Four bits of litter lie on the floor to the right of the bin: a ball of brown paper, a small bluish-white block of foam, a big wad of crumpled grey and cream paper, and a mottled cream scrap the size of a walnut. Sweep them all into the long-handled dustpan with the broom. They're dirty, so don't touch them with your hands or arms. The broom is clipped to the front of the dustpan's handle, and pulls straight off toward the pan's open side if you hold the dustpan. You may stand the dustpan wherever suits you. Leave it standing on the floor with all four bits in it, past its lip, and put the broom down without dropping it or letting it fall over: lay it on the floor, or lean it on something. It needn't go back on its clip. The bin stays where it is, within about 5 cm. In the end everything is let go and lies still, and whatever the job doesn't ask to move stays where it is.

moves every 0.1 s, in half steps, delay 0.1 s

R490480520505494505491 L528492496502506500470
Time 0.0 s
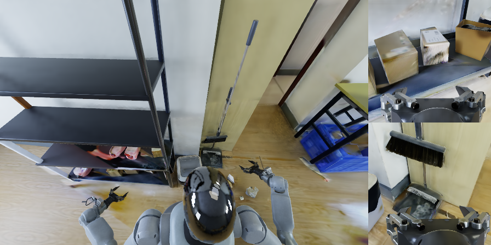C549 R623778375465559573590499544097e629745234 L373816336538558572589499454097e416754229

R478458539510490510491 L556484494504514497470
R476448550513488512494 L570480493505518497479e496476462
R485468534508490507500e528480527 L546486496504512499495e482466463
R485470534508490507491e534474528 L547494488502510500480
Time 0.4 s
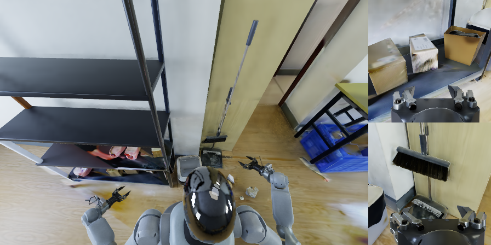C549 R619770382457551574587502550089e632746239 L382813335545554571585499447068e416753225

R480462541510488508491 L560486492504512499481
R477452548510488510493 L572482491504514497487e494470462
R484470532508492507500 L548486496504510499500e479460468
R485470534508490507491e523482534 L549492490500510500500
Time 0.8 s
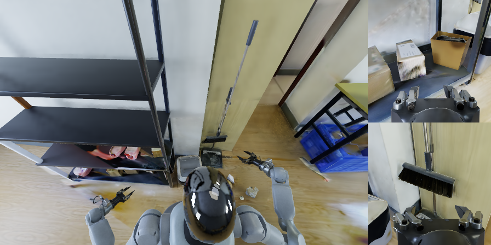C549 R615762390448542574582503557080e637742247 L394810333551552569580500440049e416748218

R476460542508488511491e526478546 L563488491500508498500
R478452550510486510494 L572484491502508498500
R484472532508490507500 L550490494502506498500e494470473
R486474532508492507491 L548490494502506500500e488464472
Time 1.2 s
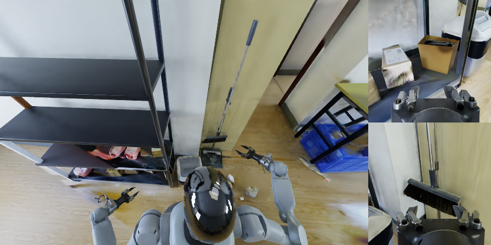C549 R610754398440534572578504563072e640740255 L404808332554551567578499437049e417745214

R478460539510488510491 L561488489500508500500
R475450548511488512494 L575484488502508498500
R487472533506492507500 L550488494502506498500
R484474532508492507491e503492542 L550490494502506498500e499482484
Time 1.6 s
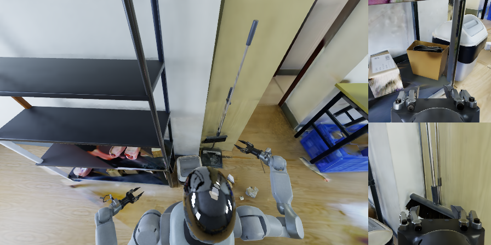C549 R606745406432524569572505569064e641740267 L416805331558549565575500433049e417741208

R478462541510488510491 L560486492502506498500e502480479
R475454548511486512493 L573484487502510498500
R487472533506492509500 L550488494502506498500
R484474532506492509491 L550490494502506498500
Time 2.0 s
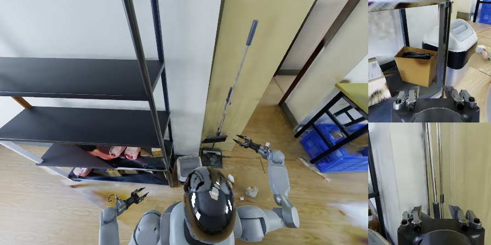C549 R602737414425514565566504575055e640740278 L427802329562548563572499430049e419738205

R478462539510488510491 L560488492502506498500
R474452550513488512494 L571484489502508498500
R483474536506492509500 L549488492502506500500
R483474534506492509491 L550488494502506500500
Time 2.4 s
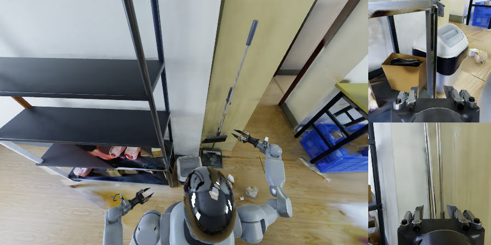C549 R598728422420505560560503580047e636740291 L438800328565546561568500427049e422738202

R480464541510488510491 L561488491502506498500
R473454549511486512494 L571484489501508496500
R483476536506492507500 L549488492502506498500
R483474536506492509491e484476552 L548488494502506500500
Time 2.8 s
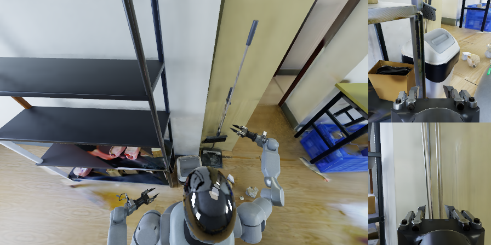C549 R594721429416496554554501584039e632738303 L448797326568545559566499424049e424737200

R478462541510490510491e478466568 L560488492502506500500
R474454550511488512493 L572484491502508498500
R481476535506490509500 L550488494502506498500
R492496518 L551488498502504498500
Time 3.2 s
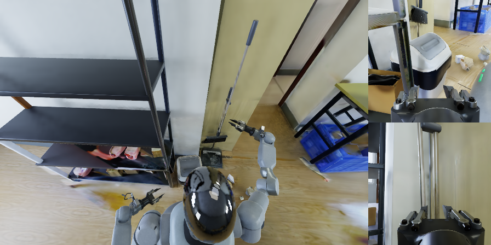C549 R589712437412485546547498588030e627732315 L460794325571543556562500421049e426737199

R501506504 L565490499500506498500
R500502500e515490493 L577486498500508498500
Re516488490 L576484502502506500500
R500506500 L577484506502506500500
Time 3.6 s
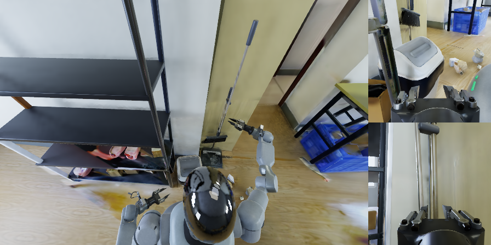C549 R589712437412485546546499589030e627730318 L473793325573543553559500419049e428738198

L577484508500506500500
L576484511500506500500
L578484510502506498500
L576484511502506498500
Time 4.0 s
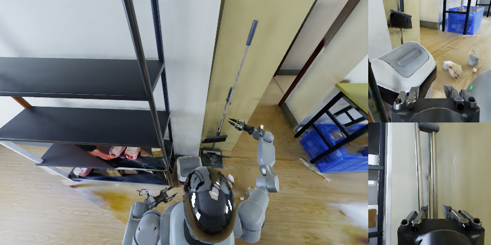C549 R589713438412486546547499589030e627729317 L486791326575544550556500417049e430741200

Re515488493 L575486509500506500500
Re517486492 L578484510502506500500
R502506500 L578484510502506500500
L576486511500506500500
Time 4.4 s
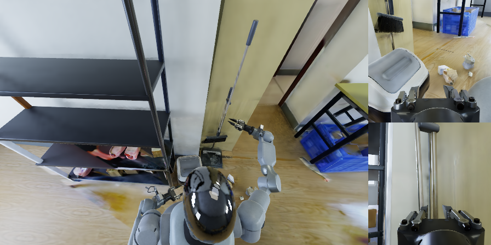C549 R589713438412486546547498588030e629728317 L503790328577544547552500415049e432746204

L578484510
L571484510502504498500
L548488504
L536492505502504500500
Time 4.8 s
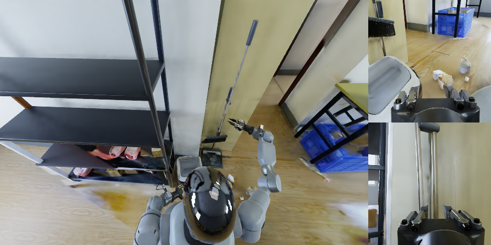C549 R589712437412486546546498589030e629727317 L514788330578544545550500413049e434751208

Re513490493 L536494505
Re513488493 L536490507500502500500
R500508500 L529492504
L524492505500502500500e492510518
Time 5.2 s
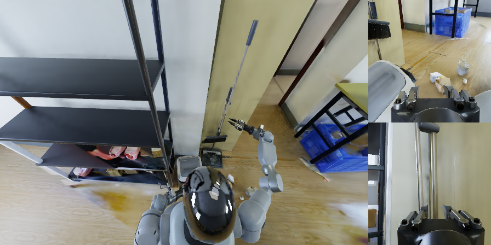C549 R589712438412486546547498589030e630726316 L521787330578544543549500413049e435754211

L519494502e489508517
L516496501
L515496501
Re511490494 L515496503502502500500
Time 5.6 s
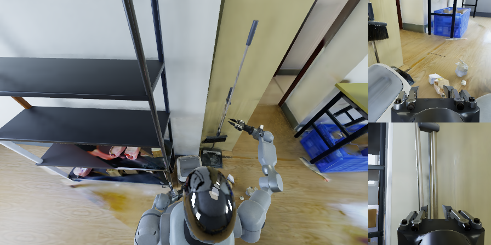C549 R589713438412486546546499589030e631726316 L525786331579544543548499412049e435756213

Re511490494 L515496503
R502504500 L511498504
R500500500 L505500503
Le491500506
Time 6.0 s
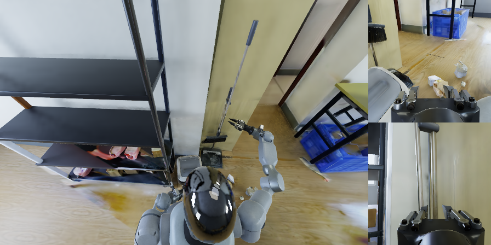C549 R589713438412486546547498588030e632725316 L527786331579544542547500412049e435757214

Le491500506
hold
hold
hold
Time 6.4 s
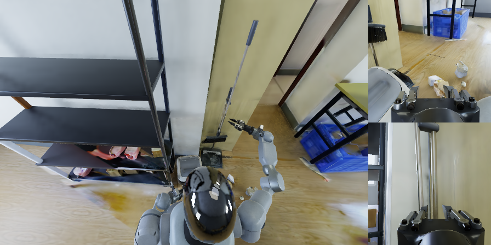C549 R589713438412486546546499589030e631725316 L527786331579544542547500412049e434757215

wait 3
R476496513
R455492528500502498500
R435492532
R434492528
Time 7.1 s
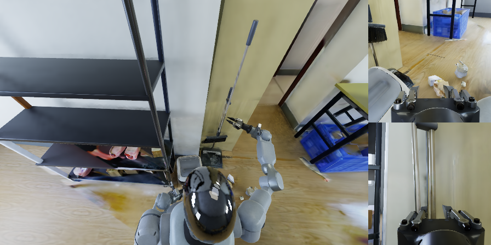C549 R583711442413486547548498588030e629725318 L527786331579544542547500412049e434757215

R436494528
R437494530
R459498517498498500471
R483502506498498500471
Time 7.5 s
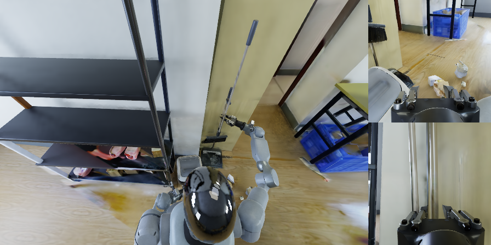C549 R572709447413486546547498588019e626725322 L527786331579544542547500412049e434757215

R498504500500500500482
R500504500500500500487
R500504500500500500487
R500504500500500500487
R502474500 L522458516504500491500
R505444497 L543418532508500482500
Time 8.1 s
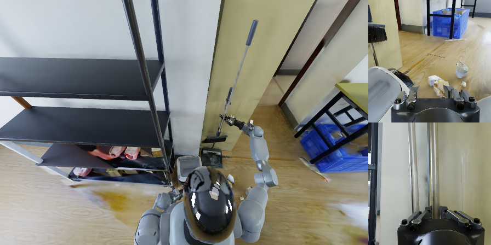C549 R572709447413486547547499588015e625724323 L528785332580543543547500412049e435758216

R518414490 L556394541514502477500
R529392482 L555396539514502479500e520534549
R536390478 L553396540514500479500e517532554
R535394474 L555396538514500479500
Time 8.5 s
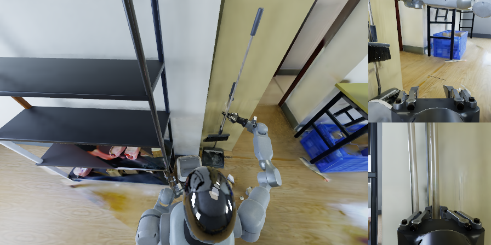C549 R576695445413488547547500588014e629720321 L539763341585525545547500412049e441765225

R528422466 L545412531510500481500
R520444457504496501490 L538426527509500484500e510520547
R517460454 L534434526509500486500e497518552
R511466467 L523462514507502492500
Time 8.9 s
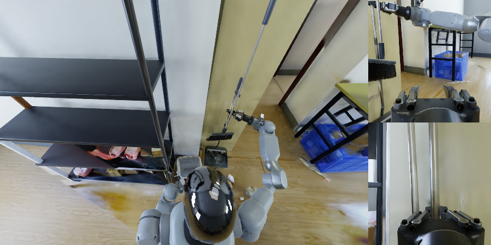C549 R581687438412489546546500589014e634717317 L548747347588511547547501412049e445770234

R509472457504498501490 L521460514504502491500
R508480443504496501490 L529446521506500489500
R513482434502494502490 L534436526509500486500e500514557
R511480453 L522458518506500491500e476506550
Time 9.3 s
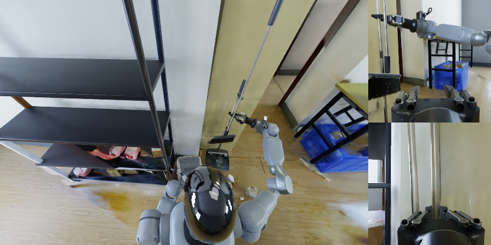C549 R582686431411489544544499590014e638718311 L552738350588504547547501412049e447772241

R508478451504496501490 L523464514507500492500
R508480441504496501490 L532448518506500489500
R512480432504496499490 L537436523507500486500e513510561
R511480453 L526458515506500491500e483502557
